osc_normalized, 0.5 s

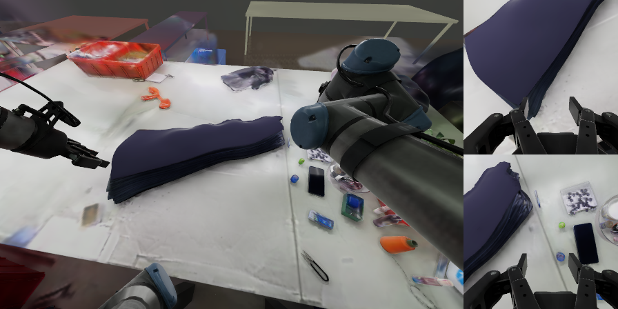R 651 -221 280, 30 -5 -95, -33 -94 -6, 61. L 417 473 295, 31 -8 -95, -43 -90 -6, 62. Camera 215 9 680, 59 9 -80, 15 -99 0

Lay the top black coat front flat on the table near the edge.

[0.651, 0.336, -0.465, 0.102, 0.186, -0.369, -0.40, 0.099, 0.283, -0.439, 0.127, 0.190, -0.447, -0.41]
